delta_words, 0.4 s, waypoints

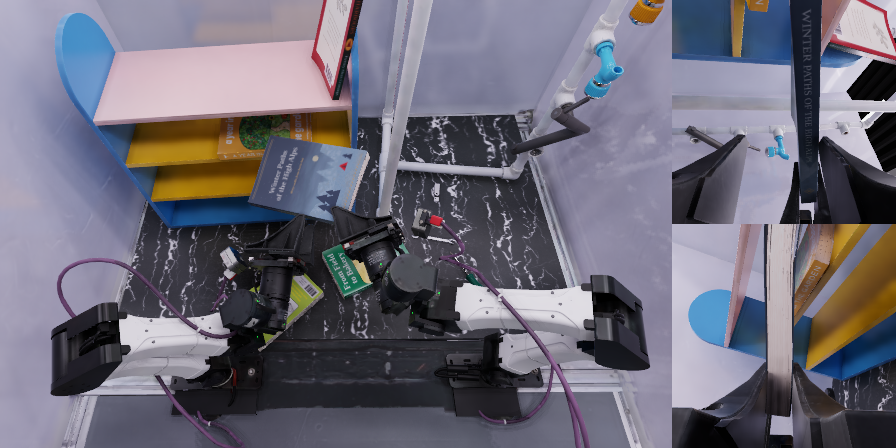R -5 630 394, -29 -8 95, 30 94 17, 16. L -82 674 394, 10 -19 98, -23 -96 -16, 57. Camera 963, -2 86 51, 100 3 0

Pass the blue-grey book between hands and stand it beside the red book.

R right 0 close 16 L right 10 up 30 away 23 tipaway 2 cw 2 tipright 6 open 1
